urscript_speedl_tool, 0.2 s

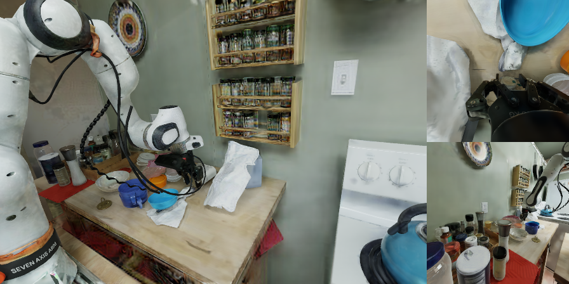R -128 479 798, 14 99 9, -80 6 59, 57. Camera 512, -3 35 94, 100 9 0

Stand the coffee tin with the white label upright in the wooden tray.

speedl(in_tool([-0.003, 0.003, 0.025, 0.00, 0.00, 0.00]), a=5)
rq_move(89)
